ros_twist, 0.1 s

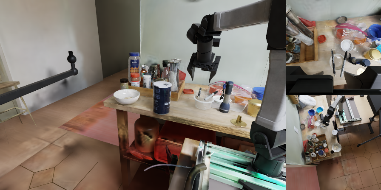R 334 -154 157, 22 -52 -82, -93 -37 -2, 72. Camera -39 482 363, 73 -57 -38, -62 -79 0

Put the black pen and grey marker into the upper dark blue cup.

twist: {linear: {x: -0.010, y: 0.006, z: -0.040}, angular: {x: 0.01, y: 0.07, z: -0.06}}
gripper: {position: 0.074}
